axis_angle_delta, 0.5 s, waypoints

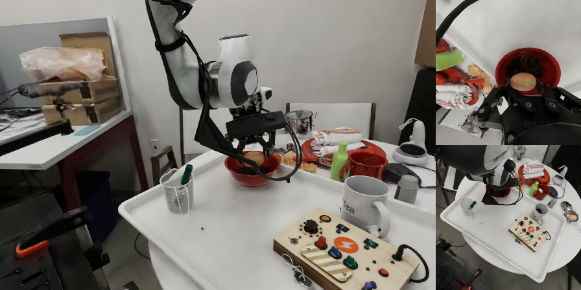R 667 103 68, 21 4 -98, -76 64 -14, 63. Camera 166 -343 403, 59 71 -39, 75 -66 -7

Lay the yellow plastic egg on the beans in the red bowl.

position: -0.4 0.7 -2.0; rotation: 0.24 -0.97 0.00 1.2; gripper: 2.3
